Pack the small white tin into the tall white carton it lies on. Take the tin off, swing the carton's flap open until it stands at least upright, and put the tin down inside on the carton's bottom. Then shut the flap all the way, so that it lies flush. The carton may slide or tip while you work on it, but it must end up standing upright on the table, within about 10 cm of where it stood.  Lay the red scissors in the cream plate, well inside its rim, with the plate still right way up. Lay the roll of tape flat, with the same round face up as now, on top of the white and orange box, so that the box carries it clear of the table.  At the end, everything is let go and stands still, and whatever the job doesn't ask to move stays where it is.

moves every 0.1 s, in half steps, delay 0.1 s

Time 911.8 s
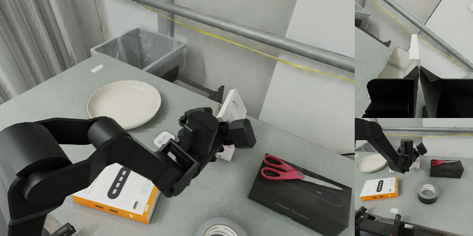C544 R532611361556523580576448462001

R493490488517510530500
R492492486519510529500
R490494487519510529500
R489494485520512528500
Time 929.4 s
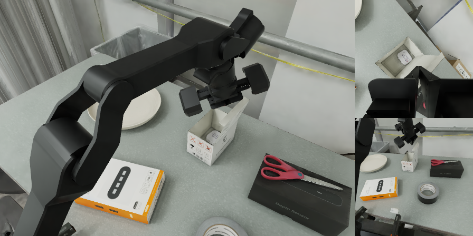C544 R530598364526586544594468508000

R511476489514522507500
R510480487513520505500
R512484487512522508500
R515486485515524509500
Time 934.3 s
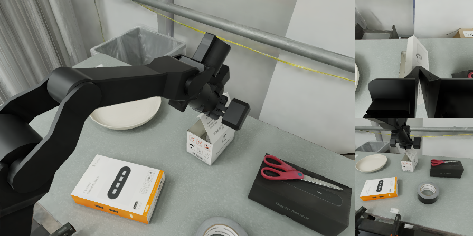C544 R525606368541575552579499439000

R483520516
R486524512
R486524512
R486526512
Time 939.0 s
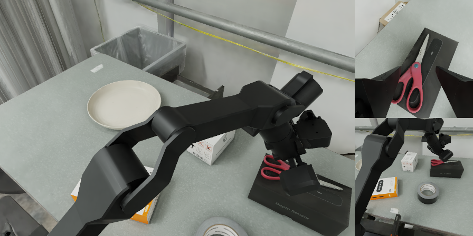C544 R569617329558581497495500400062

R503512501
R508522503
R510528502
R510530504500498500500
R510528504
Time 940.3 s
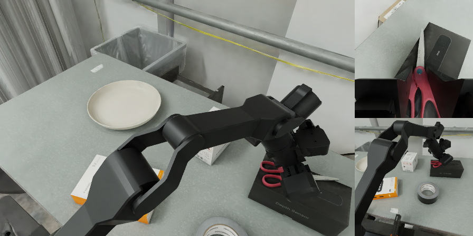C544 R572624330559581498496500400021

R497492497
R494478496
R492470497
R494466500
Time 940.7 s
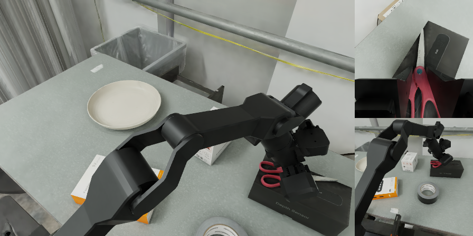C544 R571623330558582497496499400021

R497464503
R497464503503500497490
R495464504
R495464504502500495490
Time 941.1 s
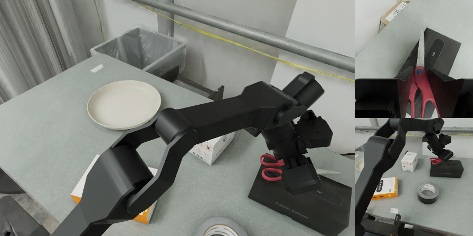C544 R570617330558581498497500400021

R495466504
R494466502503500497490
R498476501
R498476501
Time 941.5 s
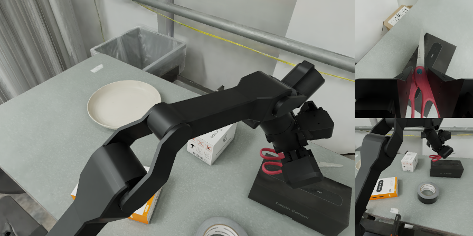C544 R569612331560580499497501400021

R497470503503500497490
R495464504
R495464504502500495490
R496464502
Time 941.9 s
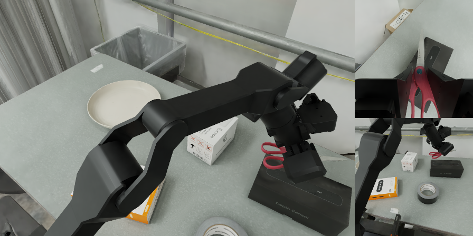C544 R569606331561579500497502400021

R495466504503500497490
R494464502
R496476502
R500488500
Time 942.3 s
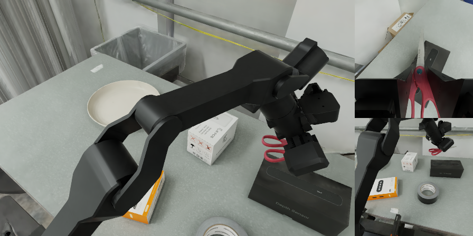C544 R568601332562578501497503400021

R501494502
R501494502
R501494502
R500494500
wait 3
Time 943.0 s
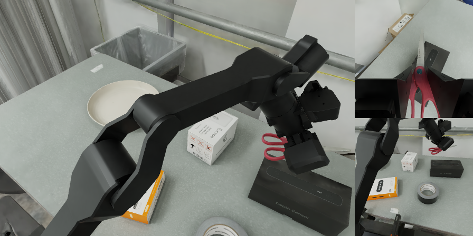C544 R568600332562578501497504400021

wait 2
R495502513500498500490
R478514550500490500490
R447528602498478501490
R413542646499468503490
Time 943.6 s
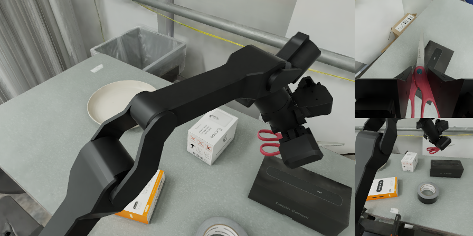C544 R565601338563578504501504400021

R380552675497460503490
R346558689496452502490
R313564692496448502490
R287568681497446503490
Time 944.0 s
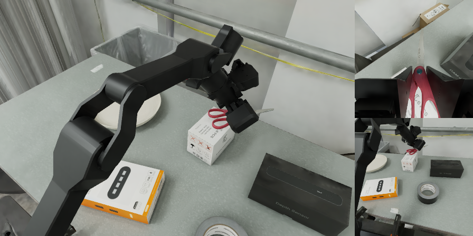C544 R538611373558579520530503405021

R268568661497446503490
R257566635494448502490
R264562604496450500490
R281556573496456500490
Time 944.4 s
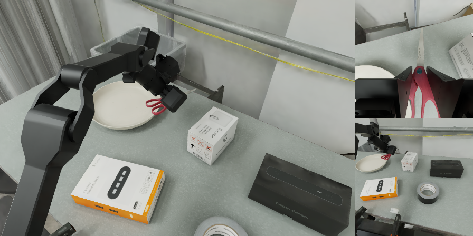C544 R491624403545581538563501422021

R316548546496464502490
R362534527498472501490
R417522513500484500490
R471510503
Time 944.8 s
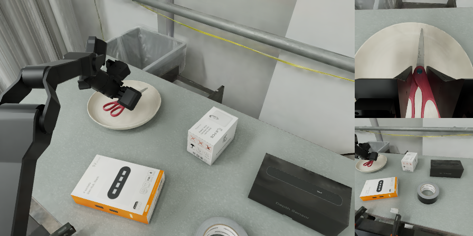C544 R457633412535581546579500439021

R496502500
hold
hold
hold
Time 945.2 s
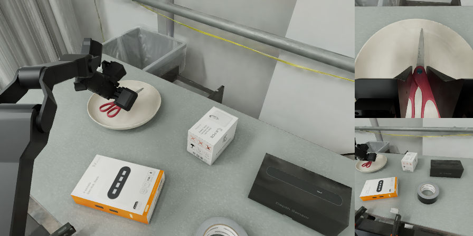C544 R455633412535581547580500440021

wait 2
R501514502
R497524503
R499530503
R497532503
R500530504
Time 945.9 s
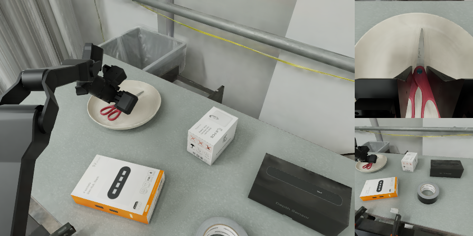C544 R455638412535581547580500440021

R500524504
R501512502500500500517
R500502500498500501517
R500498500500500500516
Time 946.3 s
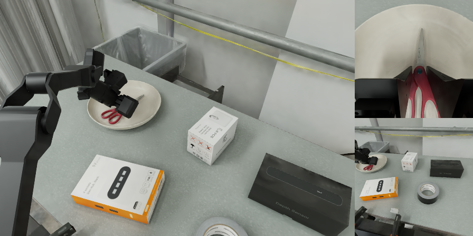C544 R455641412535581547580500440030

hold
R500490496
R500478494
R500474494
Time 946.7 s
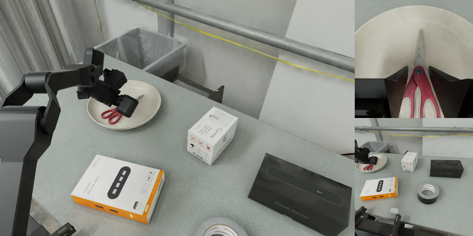C544 R455640412535581547580500440036

R500478494
R499480487500500500513
R498482479497500499513
R498484475498500501506
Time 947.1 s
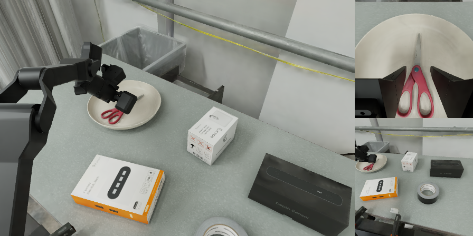C544 R454635410535581547580500440047

R499482477
R499482477
R499482477
R498486479
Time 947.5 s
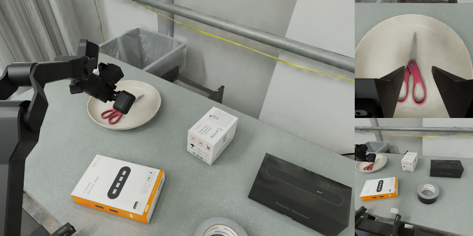C544 R454631406535582546580500441047

R498494490
hold
hold
hold
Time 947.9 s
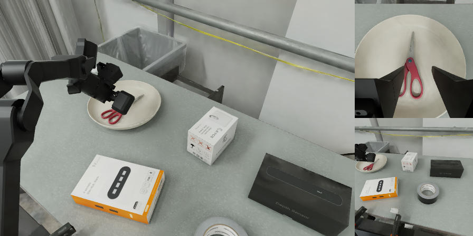C544 R454630404535582546580500440047

R513500495
R547500476496504500500
R590502452488510503500
R630502421483516505500
R652502392480522508500
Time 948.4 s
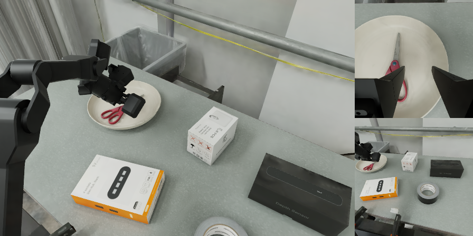C544 R466630397536584541577498436047

R661504360479524511500
R656502334478526515500
R642502314479528517500
R621500301481530521500
